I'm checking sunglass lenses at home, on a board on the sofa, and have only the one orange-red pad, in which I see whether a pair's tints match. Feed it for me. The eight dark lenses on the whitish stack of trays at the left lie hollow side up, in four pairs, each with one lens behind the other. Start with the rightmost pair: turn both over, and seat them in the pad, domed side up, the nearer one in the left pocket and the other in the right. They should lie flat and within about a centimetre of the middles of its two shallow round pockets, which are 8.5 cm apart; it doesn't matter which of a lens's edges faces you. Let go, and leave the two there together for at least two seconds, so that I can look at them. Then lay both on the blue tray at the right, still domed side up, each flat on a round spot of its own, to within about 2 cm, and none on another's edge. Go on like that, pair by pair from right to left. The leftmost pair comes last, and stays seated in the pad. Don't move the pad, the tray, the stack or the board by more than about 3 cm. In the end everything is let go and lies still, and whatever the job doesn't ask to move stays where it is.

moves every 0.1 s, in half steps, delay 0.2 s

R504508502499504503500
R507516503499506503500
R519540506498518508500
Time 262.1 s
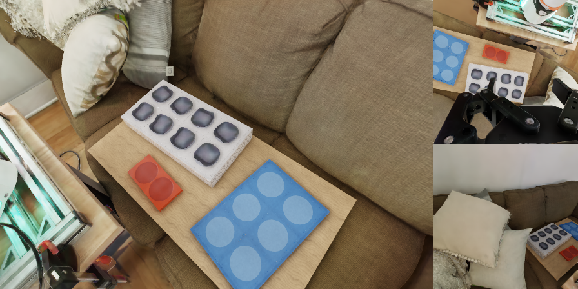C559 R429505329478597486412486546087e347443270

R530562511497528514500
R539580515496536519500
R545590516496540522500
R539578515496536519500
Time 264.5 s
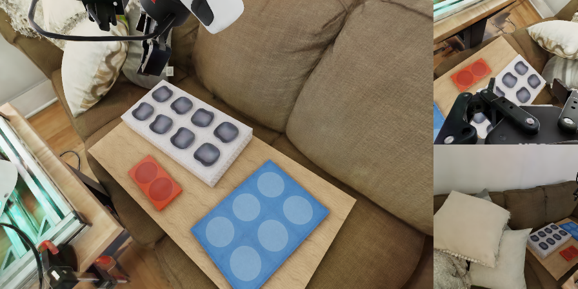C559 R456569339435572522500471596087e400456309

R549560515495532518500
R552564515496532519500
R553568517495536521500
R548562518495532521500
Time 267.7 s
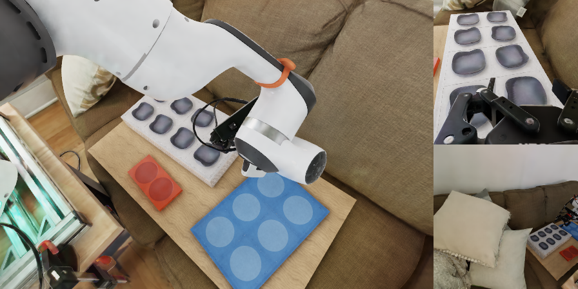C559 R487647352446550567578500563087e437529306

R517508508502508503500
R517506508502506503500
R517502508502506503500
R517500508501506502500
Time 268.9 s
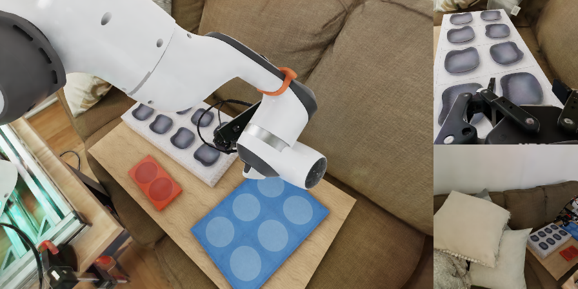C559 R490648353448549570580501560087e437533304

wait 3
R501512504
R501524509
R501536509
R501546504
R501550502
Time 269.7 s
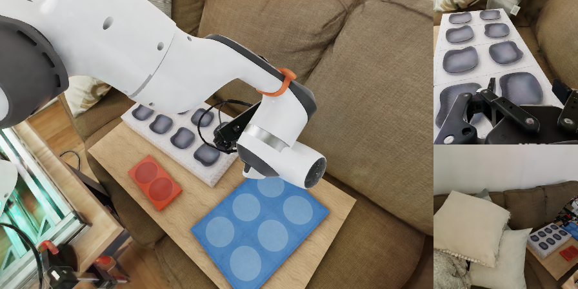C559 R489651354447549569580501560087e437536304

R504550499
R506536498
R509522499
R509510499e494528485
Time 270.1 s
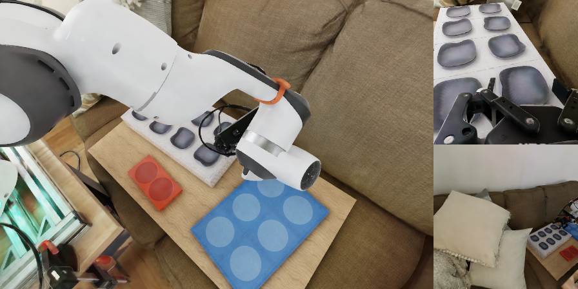C559 R489657354447549569580501560087e436542303

R509502499
R505502497
R503504493
R498506494
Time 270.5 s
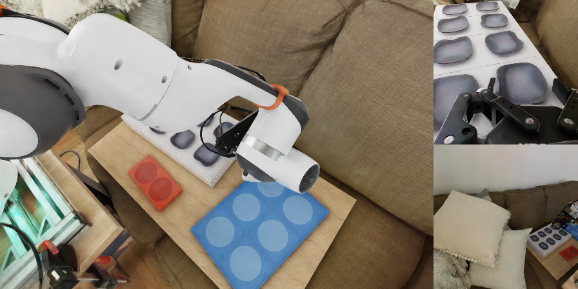C559 R490657355448548571581500559087e435545302

R498506497
R497504499
hold
R499500498500498500479
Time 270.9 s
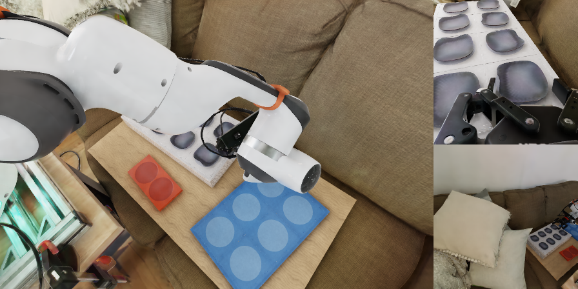C559 R490658354448549570580501560087e435545301

R499500498500498500479
R498498501502500499475
R496500501501500502484
R493494500501500502460
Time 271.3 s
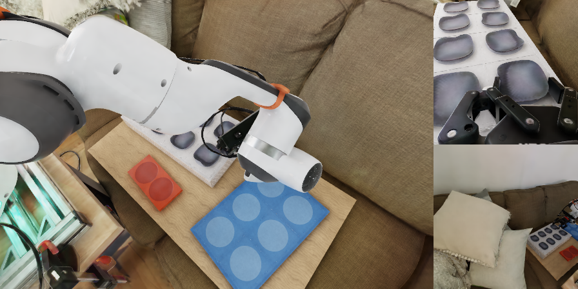C559 R491657354448549569580500560072e435546301

R494488499501500502460
R492470498503496498460
R489454498505494494490
R483436492513488487490
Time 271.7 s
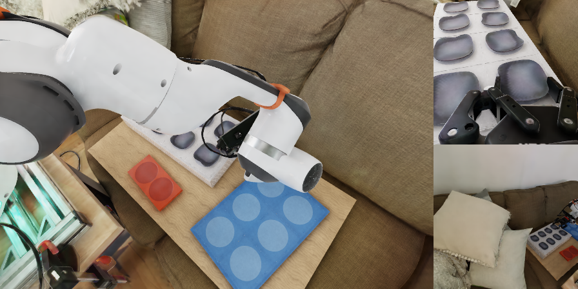C559 R491657354448549569580500560072e435544301

R475424488518482480490
R464420483522476473490
R456420482525472469490
R448426480527470465490
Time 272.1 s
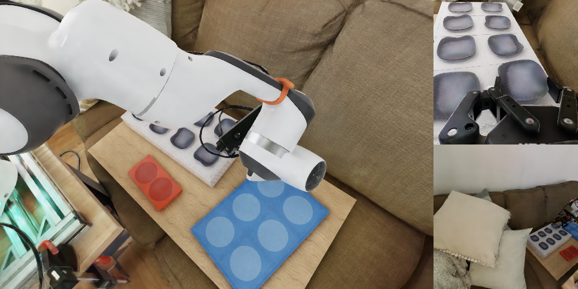C559 R491651353447549569575489565072e437538302

R442432479527470465490e507370507
R438440477527470465490e504380502
R434446475530470465490
R432450471532470466490
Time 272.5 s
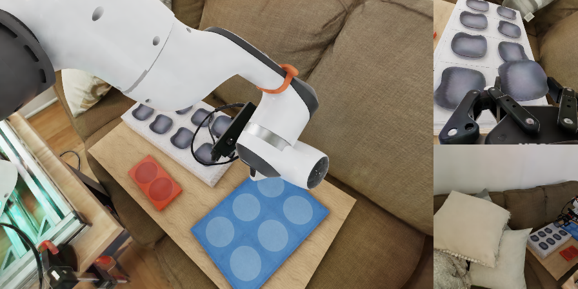C559 R486644350445550567558465574072e438526302

R430454468534470465490
R430458465534472465490
R430458465531472464490
R431458467531472464490
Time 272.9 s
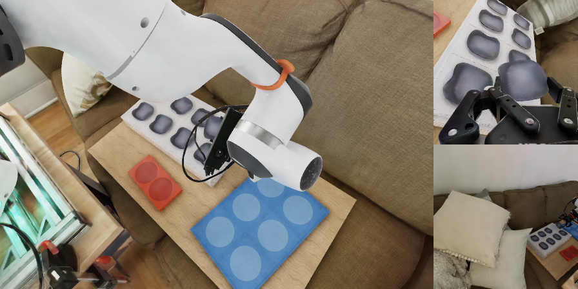C559 R480641346443549566539445574072e438518301

R430456468533470463490
R431456470533470463490
R430456468531470464490
R430458468531470464490
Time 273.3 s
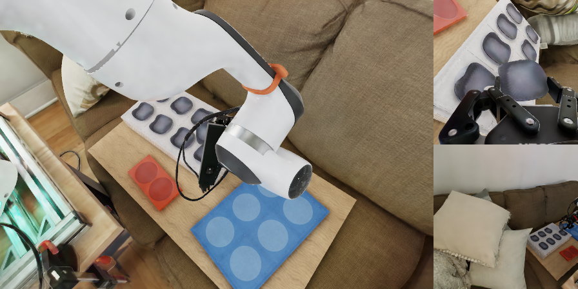C559 R473639341442550565516429569072e438511300

R430458468531472464490
R430458468533472463490
R427460465533470463490
R425464464533470463490
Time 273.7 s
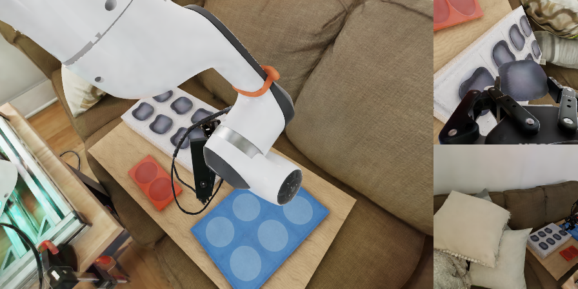C559 R467638337441550563496420560072e437507298

R424466463534470465490
R422470464534470465490
R421472462534470465490
R422472464534470465490
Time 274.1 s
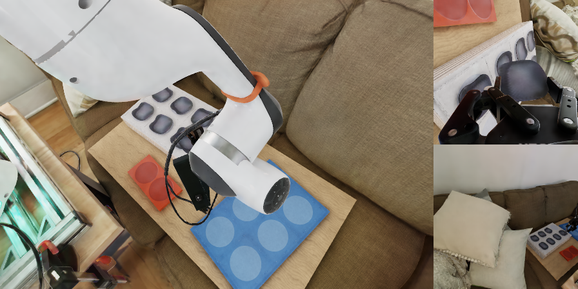C559 R460637332440551562473414544072e437502295

R422472464534470465490
R422470464534470465490
R422470464533470463490
R422470464533470463490
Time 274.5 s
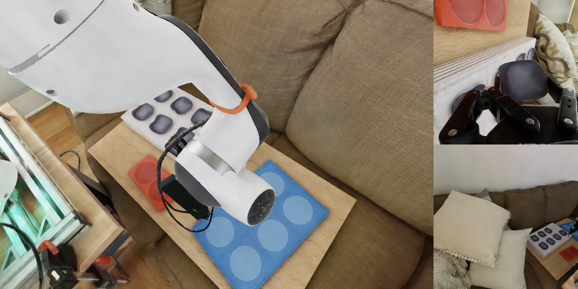C559 R452638326439551561451415522072e436499292

R423470465534470465490
R423470465534470465490
R424474467534470465490
R428478469534470465490
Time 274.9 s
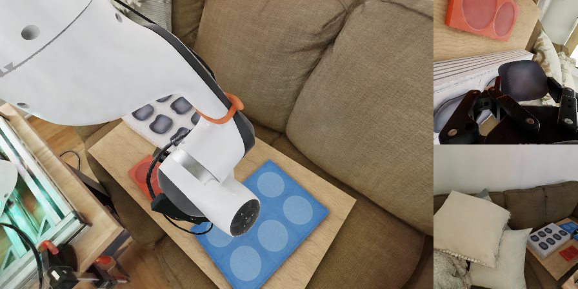C559 R444639321438552559436423500072e435496288

R430482473536470464490
R434488475537470465490
R438492477535470466490
R440494476535470466490
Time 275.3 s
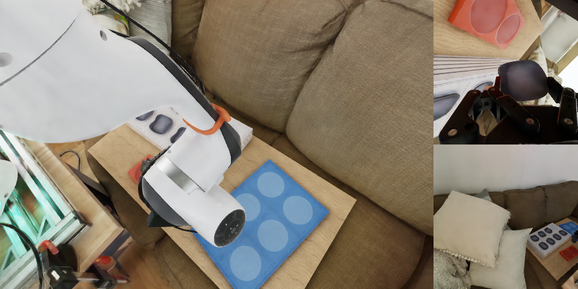C559 R439641317438553558426435481072e435495285

R441498477537468465490
R443504481537468465490
R444510482535468466490
R450520488536468468490
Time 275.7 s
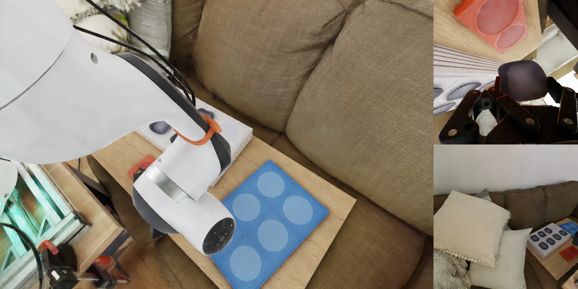C559 R435643313438554557422453460072e435495281

R456526492536468468490e498518443
R463530496534470472490e496526435
R470528499532476476490
R476522497530480480490
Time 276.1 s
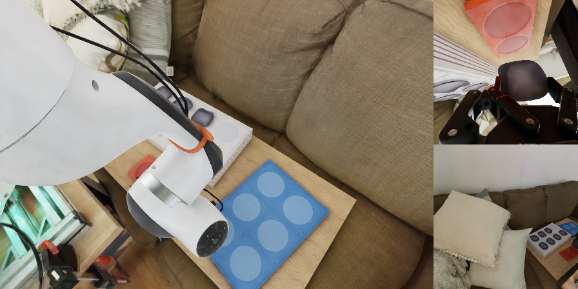C559 R431648312437555555424473441072e435498276

R479516497523484484490
R480512499518486488490e490520446
R479510502517486489490e488520440
R481508504518488488490
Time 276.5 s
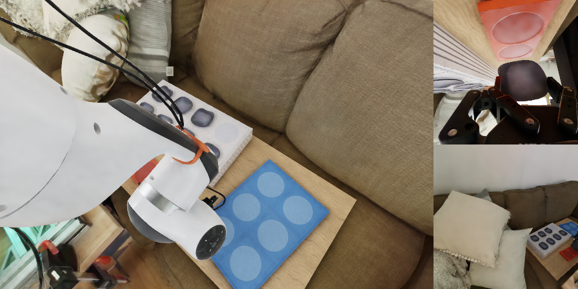C559 R431653311438555555428487432072e434503268

R478506500516492491490
R476506500513492494490
R474506501513490494490e486518451
R473502504511490495490e484518448
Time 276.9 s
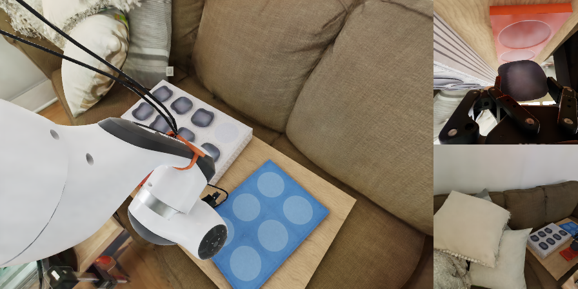C559 R432655311439556556430495429072e433506261

R475496505511494498490
R472494502508498502490
R471492500505498504490e491504477
R471492503504496502490e494500487
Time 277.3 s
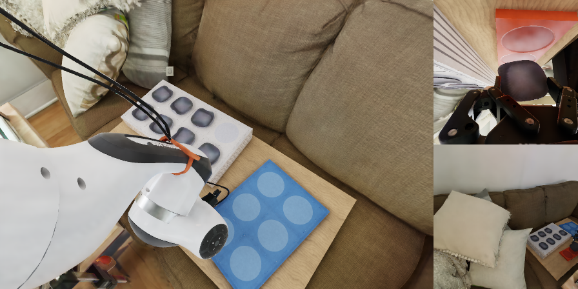C559 R432657311439556556431499427072e432508256

R471490508502496503490
R473490506
R475490503
R483492500
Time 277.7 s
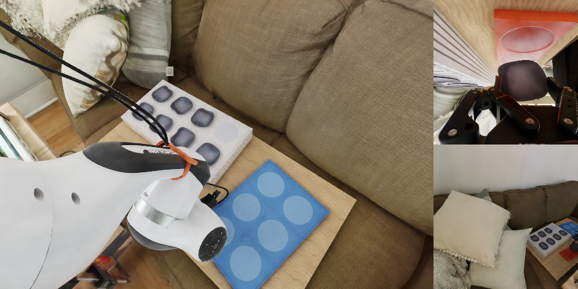C559 R430656312438555557432499427072e431509255

R491492497
R497494495
R500494493
R503494493
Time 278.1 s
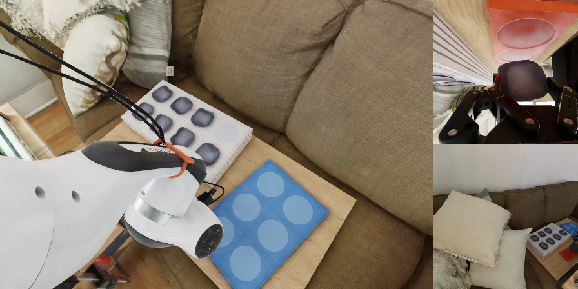C559 R428656312437554556433499426072e431509255

R501494494
R501496494
hold
hold
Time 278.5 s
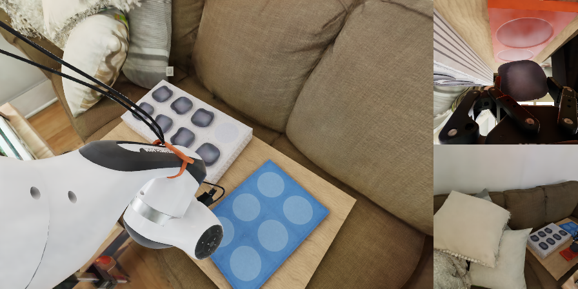C559 R429655312438554556433499426072e431508255

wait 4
R500508500
R501514502
R502524503e492534474
R503534505e491550465
R507542510
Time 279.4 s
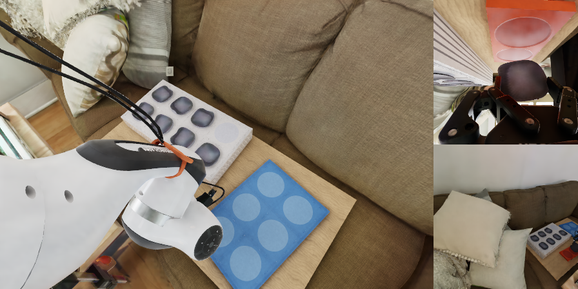C559 R428656310437555554434498425072e430509253

R511546517506506501490
R517550515506506501490e488574462
R520552515503504501490e487576463
R528550512501504497490
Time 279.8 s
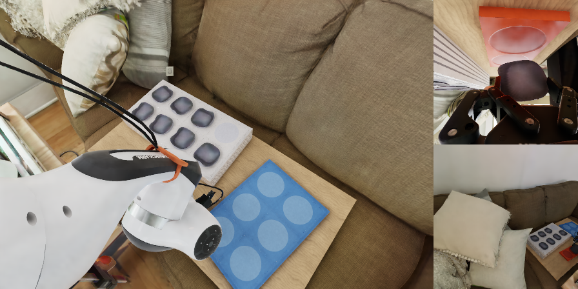C559 R427660310436556554434498425072e429513250

R532548507499506496490
R534548501497506492490e487552475
R539558497494504487490e487552477
R543566492491504484490
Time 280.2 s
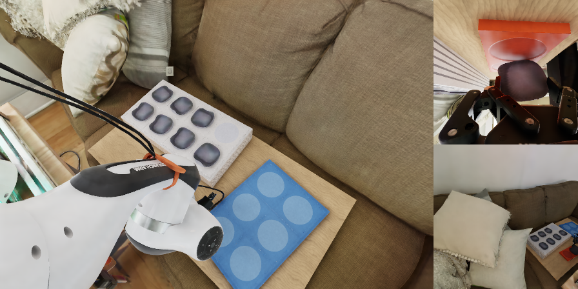C559 R428662310436556553434497425072e428516247

R545572488489506481490
R544570489490506482490
R537570494490506482490
R532568497490506482490e496546491
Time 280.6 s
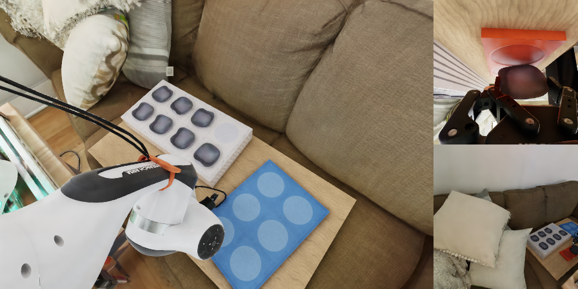C559 R431664307439561551434498425073e426517245

R529566500489506483490e496544491
R524558503491504487490
R521552505493506486490
R519548506493504486490
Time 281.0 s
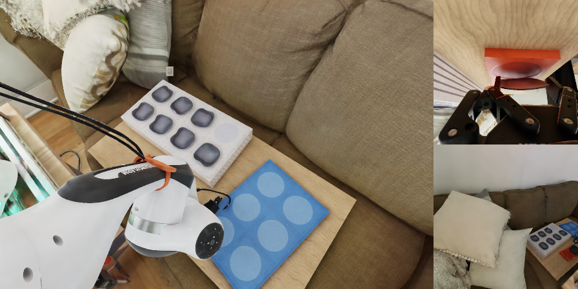C559 R433669305443567547434497425073e426518244

R516542509495506489490
R511534509497504492490
R508530509499504496490
R508530509
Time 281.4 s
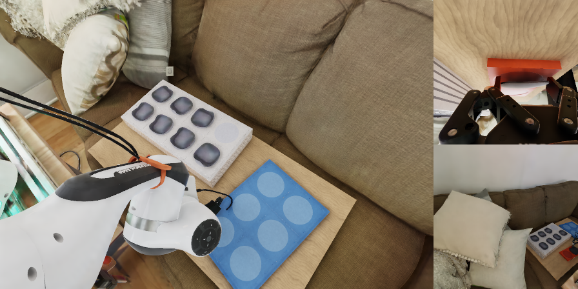C559 R434671305446570546434498425072e426519244

R508530509
R508530509
R508530509
R507528510
R507528510
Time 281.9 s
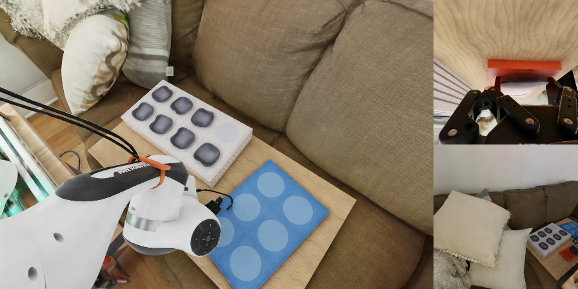C559 R434671305446571546434498425072e426519244

R506520505
R505512504
R505504504
R503494505
R506494508
R506496513
R506496513
R506496513
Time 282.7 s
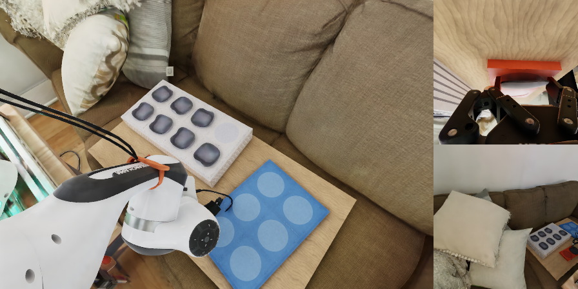C559 R435671305447571546433499426072e426519244

R505496511
R504496509
R504496509
R502496506
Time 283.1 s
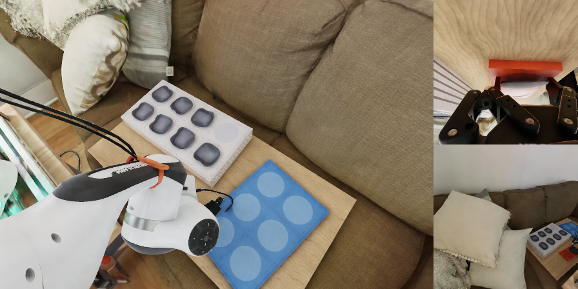C559 R435671306448572547433499426072e426519244

R498496504
R497498499
R496498498
R498500497
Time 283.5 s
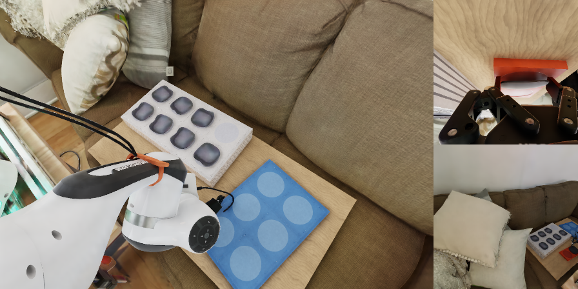C559 R435671307448571547432499426072e426519244

R498500497
R498498497
R498498497
R498498497
R496498498
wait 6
R503498498500500500515
R506498498499500498515
R506492498499500498515
R506488498499500498510
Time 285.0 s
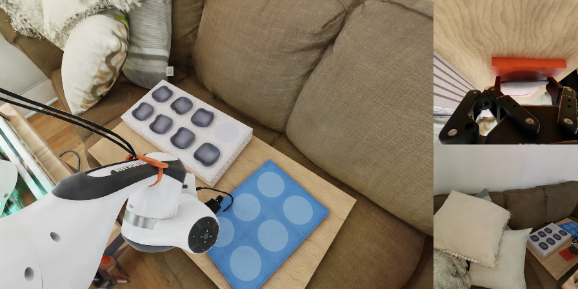C559 R435671307448571547432499426082e426519244

R506478498498502501500
R504468499497504502500
R503446501491510508500
R501426502487516513500
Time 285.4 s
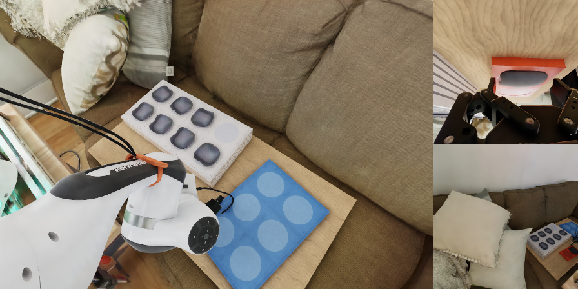C559 R436670306448571547432499427087e426517244

R501408502482524520500
R502394503480530524500
R502394503476536529500
R502398503474538530500
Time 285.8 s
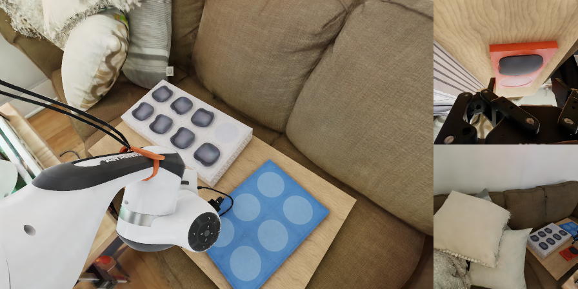C559 R436660306446571546426487434087e425509244

R505412507472538529500
R508426509472538529500
R515440514472536529500
R520450518470536530500
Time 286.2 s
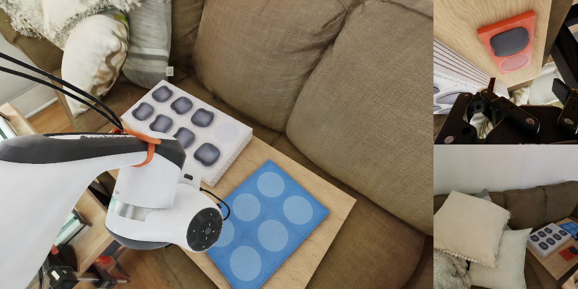C559 R436648306444568547419468451087e424499247

R524456520470536530500
R526460521470536530500
R530466519470536530500
R535470515468536531500
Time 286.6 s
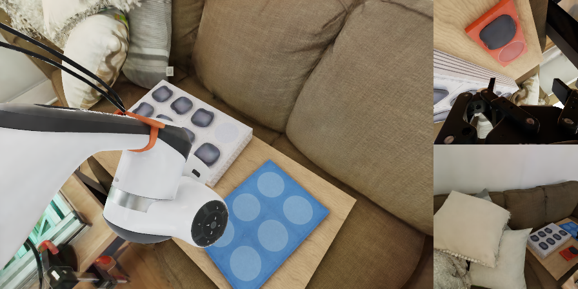C559 R437641309442566548419449472087e424493251

R542478515467536530500
R546484517467536530500
R548488520467536530500
R549492522467536530500
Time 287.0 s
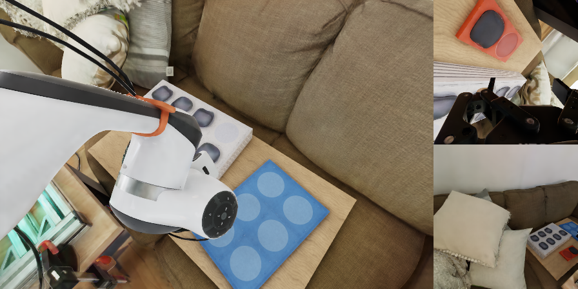C559 R440637311440564548425434495087e426491256

R552494523467534530500
R552494523468536531500
R554496526468536531500
R554498526468536531500
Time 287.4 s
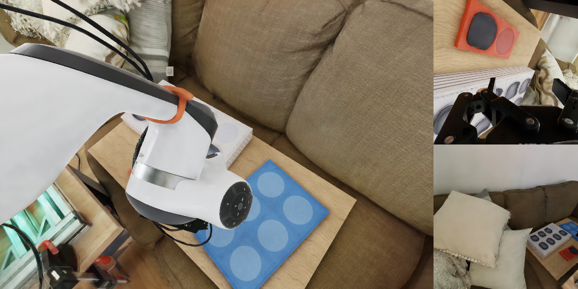C559 R445635314437562547440423521087e428491262

R555500528468536531500
R554504529470536530500
R553508532470536530500
R553512532470536530500
